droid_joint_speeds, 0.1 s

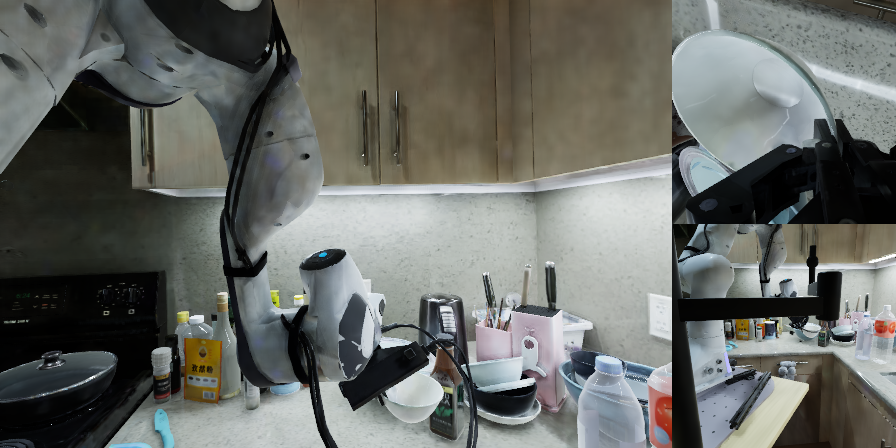R joints -12 27 -6 -135 -23 197 -31, 610 -139 141, 54 -10 -84, -52 74 -42, 6. Camera -2 -307 477, 92 39 0, 39 -92 -2

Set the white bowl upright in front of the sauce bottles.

[0.12, -0.01, -0.01, -0.09, -0.03, 0.12, 0.02, 1.00]
